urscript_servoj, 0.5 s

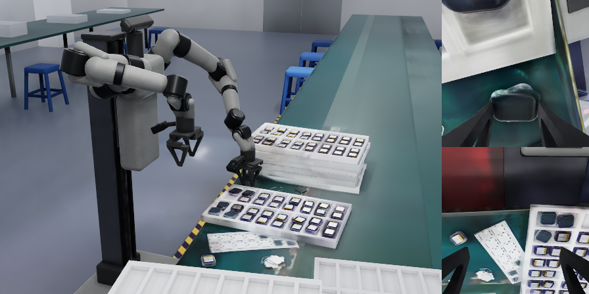R joints -26 107 -15 -139 -22 -60 -59, 296 -263 239, 0 -1 -100, 0 100 -1, 89. L joints -50 41 -80 -105 -18 40 -58, 384 105 19, 1 0 -100, -95 31 -1, 43. Camera 930 -1647 828, -33 88 -34, 94 35 0
servoj([-0.4466, 1.8619, -0.2612, -2.4178, -0.3840, -1.0432, -1.0224]) # right
rq_move(3) # right
servoj([-0.8769, 0.7131, -1.3890, -1.8361, -0.3180, 0.6966, -1.0061]) # left
rq_move(133) # left

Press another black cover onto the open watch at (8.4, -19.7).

servoj([-0.9536, 0.7539, -1.4019, -1.8988, -0.3210, 0.6257, -1.0605]) # left
rq_move(138) # left
